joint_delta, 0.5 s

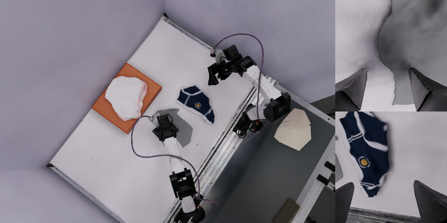R joints -24 81 67 -54 -27 1, 290 -349 152, 49 28 -83, -22 -88 -42, 83. L joints -39 122 92 -47 -1 -27, 326 28 19, 18 -13 -97, -20 -98 9, 59. Camera 263 128 1394, 10 -15 -98, -82 -57 0

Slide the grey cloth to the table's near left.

R484488537470488484501 L501502489502501501499
